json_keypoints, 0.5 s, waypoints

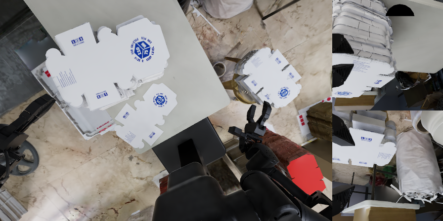R 48 -516 6, 53 -71 -46, 25 -39 89, 75. L 563 218 297, 32 -75 -58, 12 -57 81, 20. Camera 435 -162 781, -21 12 -97, -51 -86 0
{"right": {"points": [-15.0, -430.4, 61.4, 36.4, -497.1, -36.4, 60.2, -534.5, 48.0]}, "left": {"points": [523.9, 307.8, 366.5, 565.0, 206.3, 313.5, 560.2, 229.1, 281.1]}}

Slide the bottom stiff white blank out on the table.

{"right": {"points": [-15.0, -430.4, 61.4, 36.5, -497.1, -36.4, 60.3, -534.4, 48.0]}, "left": {"points": [469.4, 346.8, 364.0, 512.8, 241.2, 320.4, 508.6, 265.3, 281.8]}}
